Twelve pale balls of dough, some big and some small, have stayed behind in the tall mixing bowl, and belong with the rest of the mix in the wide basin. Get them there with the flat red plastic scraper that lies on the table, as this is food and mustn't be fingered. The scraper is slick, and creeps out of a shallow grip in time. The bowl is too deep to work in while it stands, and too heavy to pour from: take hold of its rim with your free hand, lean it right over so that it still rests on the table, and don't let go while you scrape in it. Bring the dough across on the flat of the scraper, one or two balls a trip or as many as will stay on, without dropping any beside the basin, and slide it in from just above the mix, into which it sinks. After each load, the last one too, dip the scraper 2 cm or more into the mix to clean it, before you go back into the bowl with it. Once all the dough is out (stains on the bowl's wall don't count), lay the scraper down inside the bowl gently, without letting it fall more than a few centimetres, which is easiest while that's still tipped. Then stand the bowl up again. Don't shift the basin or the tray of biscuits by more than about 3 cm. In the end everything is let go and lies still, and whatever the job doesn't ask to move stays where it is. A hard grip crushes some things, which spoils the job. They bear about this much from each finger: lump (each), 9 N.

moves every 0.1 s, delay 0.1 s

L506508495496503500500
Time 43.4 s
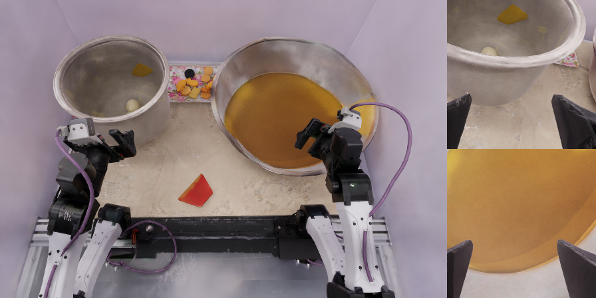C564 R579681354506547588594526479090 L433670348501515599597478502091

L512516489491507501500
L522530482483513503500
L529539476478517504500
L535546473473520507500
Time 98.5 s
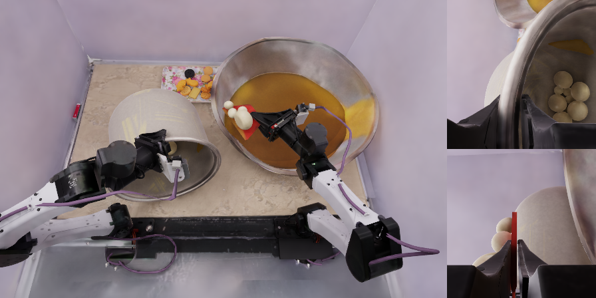C564 R535675373436502577497600494006 L471664342560535572511585449019

R520488539513495504495
R522491541513496504495
R524493542514497503495
R528501543513499502495
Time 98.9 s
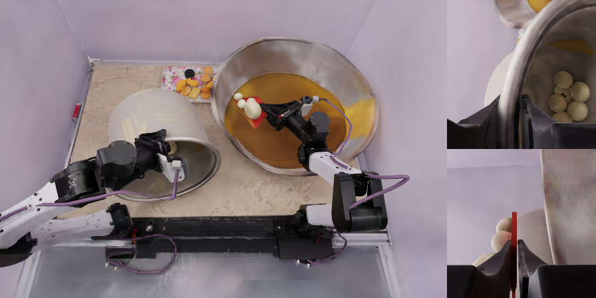C564 R544684387436501577495600495006 L471664342560535572511585449019

R530509544512501501495
R532515543508503500495
R534520543504504500495
R535525541502505500495
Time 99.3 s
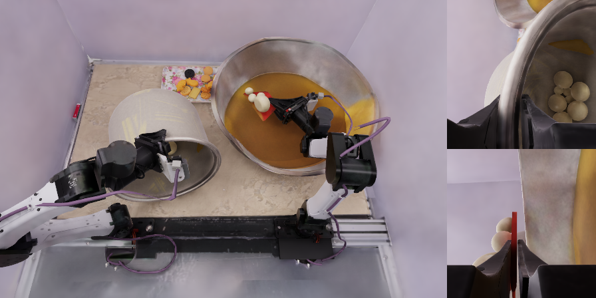C564 R555696401440501580495600494006 L471664342560535572511585449019

R536530542500506500495
R527528541500503487495
R518522540501500474495
R507505532507496463495
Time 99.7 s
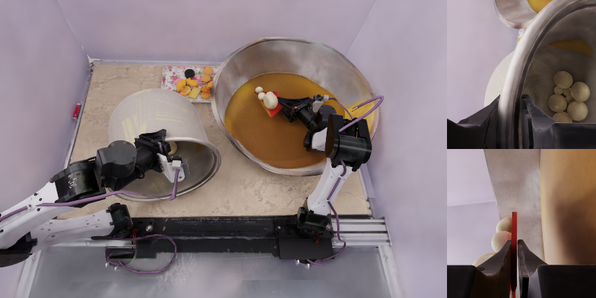C564 R565709413445509583502599490006 L471664342560535572511585449019

R500500524510494457495
R498497512513493455495
R498490507517493454495
R497485504521492454495
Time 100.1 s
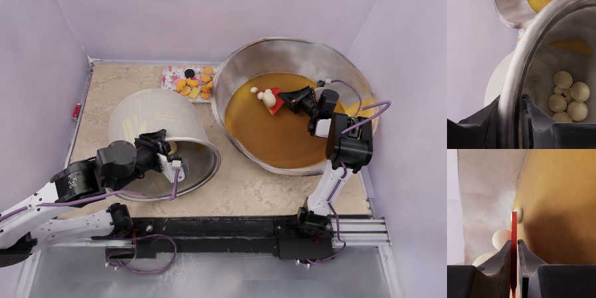C564 R567711419448523582541591500006 L471664342560535572511585449019

R499484502523492454495
R504487500524492454495
R510490500525493454495
R511498498525494456495
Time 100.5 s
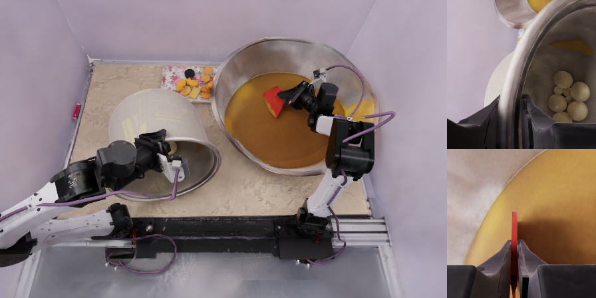C564 R567709418451527583570569519006 L471664342560535572511585449019

R510506495524494458495
R505514493520495465495
R502512495518496470495
R501500500515497480495
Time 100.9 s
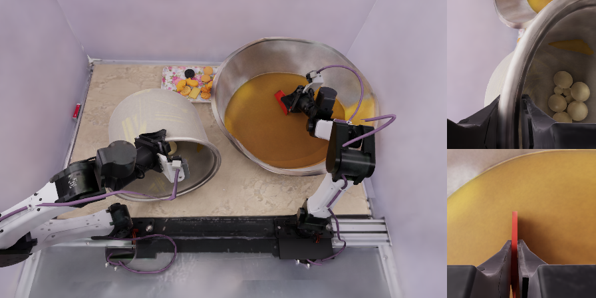C564 R570714415457529585588535533006 L471664342560535572511585449019

R499493503511498487495
R498489504508499493495
R497491503505499496495
R496493501503499498495
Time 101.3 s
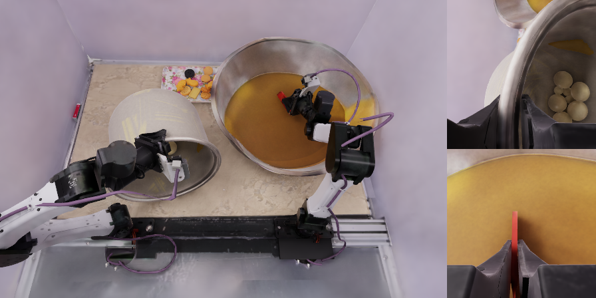C564 R571714416459527587591520537006 L471664342560535572511585449019

R495494500
R495495500
R496495500
R498495500
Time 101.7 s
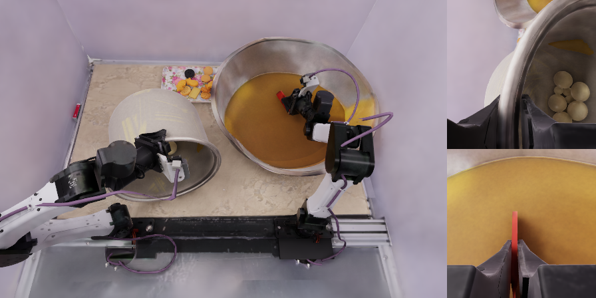C564 R569714416458527587591518538006 L471664342560535572511585449019

R500495500
R501496500
R500498500
hold
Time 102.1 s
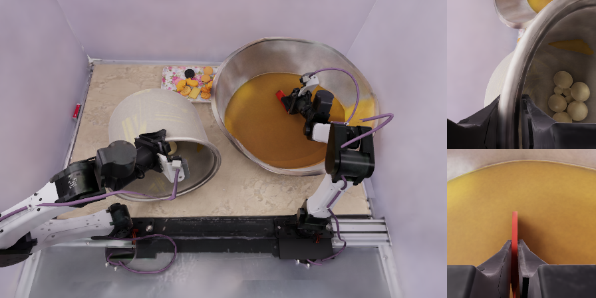C564 R569713416458526587591518538006 L471664342560535572511585449019

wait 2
R499487499 L499499501
R499474498 L498500503
R489458486499501498495 L499500503
R479447476498501497495 L500500502
R467448460497502494495 L499499502
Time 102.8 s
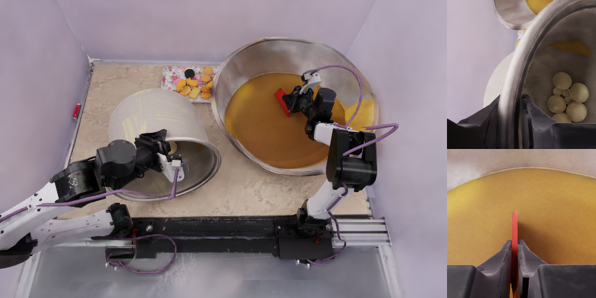C564 R567702412459525588591516538006 L471664342561535571511585448019

R463458448494503493495 L498499502
R465474439491505492495 L498499502
R470490433488507491495 L498499502
R475501431486507491495 L498499502
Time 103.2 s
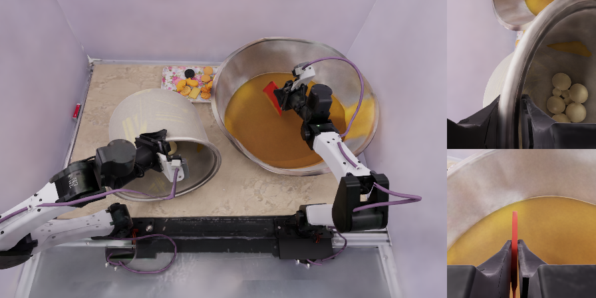C564 R550680395458521588591508541006 L472664342562535570511584448019

R479502431487507492495 L498499502
R483500431488506493495 L498499502
R485499431489505494495 L498499501
R487497430490503496495 L498499501
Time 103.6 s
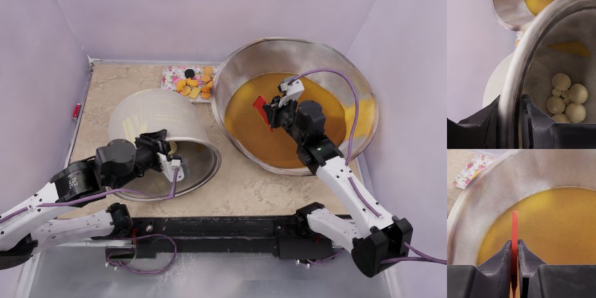C564 R539672371456524587590505544006 L472664342562535570511584448019

R488492431492502498495 L498499501
R488487431493500500495 L498499501
R488485431493498502495
R484495433492496503495
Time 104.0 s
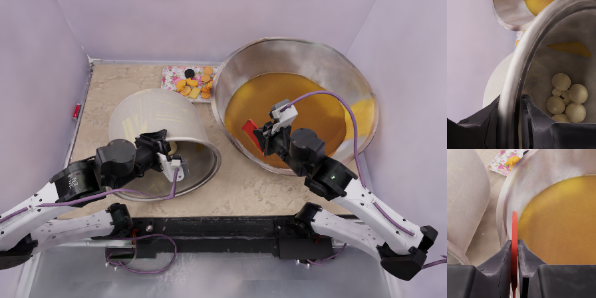C564 R530667349447525581584507553006 L472664342562535570511584448019

R480503436491495503495
R470517444492498502495
R462522452495502502495
R452526460499507504495
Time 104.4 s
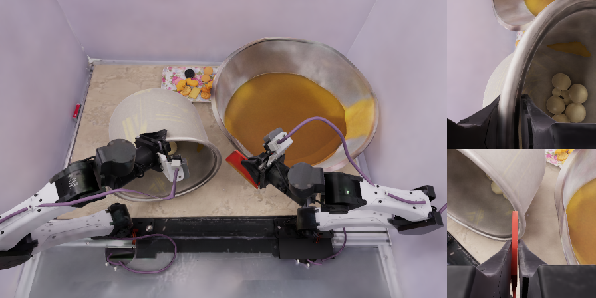C564 R518666321430526567571517568006 L472664342562535570511584448019

R444530465502510505495
R443530469504512508495
R444524470505513511495
R455515476505512513495
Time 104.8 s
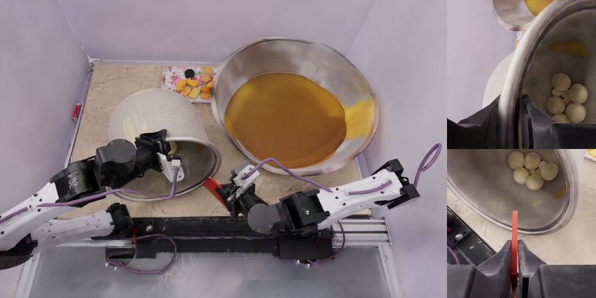C564 R499679307432525569573512568006 L472664342562535570511584448019

R465508482504511513495
R481500493502510511495
R491499500501508507495
R499500504501506503495
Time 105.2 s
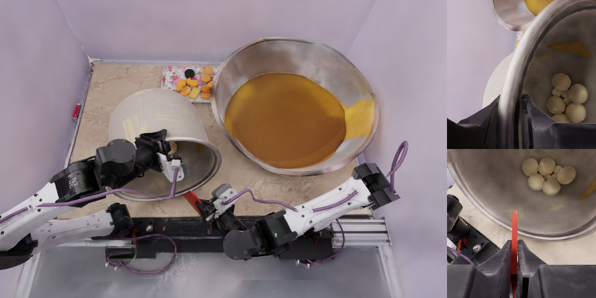C564 R490680302434516573575520564006 L472664342562535570511584448019

R501502504502504500495
R501506503502503498495
R501507503503503497495
R501508502503502496495
